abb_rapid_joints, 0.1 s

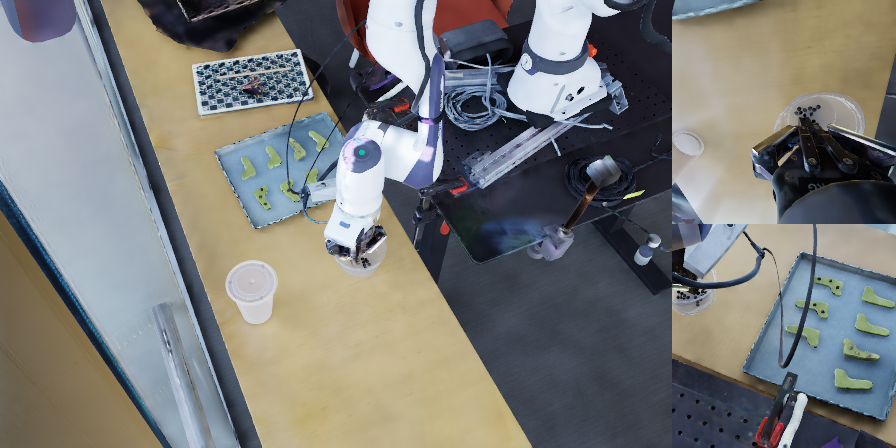R joints 1 51 11 -116 -37 164 -41, 519 167 16, 0 0 -100, -100 7 0, 6. Camera 849 869 1241, -22 -54 -82, -93 38 0
MoveAbsJ [1.4,51.4,11.5,-115.9,-37.5,164.3,-41.0], vmax, fine, tool0;
g_MoveTo 5.8;

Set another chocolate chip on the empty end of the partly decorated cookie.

MoveAbsJ [-3.6,42.6,16.0,-121.8,-35.5,160.4,-43.9], vmax, fine, tool0;
g_MoveTo 0.0;
